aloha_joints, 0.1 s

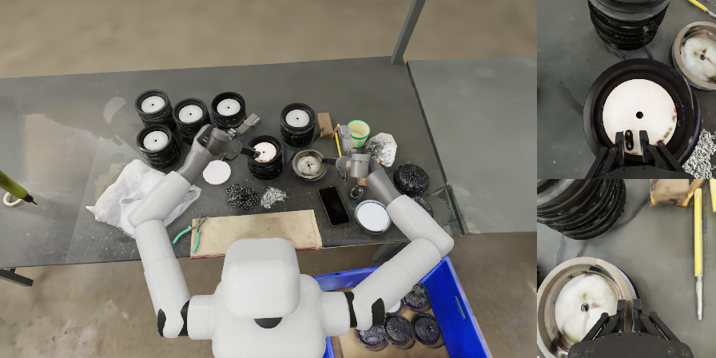R joints 77 55 -85 -82 117 39 -23, 608 -253 63, 59 28 -76, 10 -96 -27, 9. L joints -89 25 85 -61 -81 57 -14, 620 27 127, 37 -48 -79, -72 -69 8, 19. Camera -116 -9 1202, 49 -1 -87, -4 -100 -2
[-1.552, 0.430, 1.477, -1.071, -1.411, 0.990, -0.253, 0.26, 1.348, 0.959, -1.478, -1.429, 2.038, 0.674, -0.396, 0.12]

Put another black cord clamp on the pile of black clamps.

[-1.564, 0.435, 1.522, -1.076, -1.438, 0.960, -0.241, 0.00, 1.348, 0.959, -1.478, -1.429, 2.038, 0.674, -0.395, 0.00]
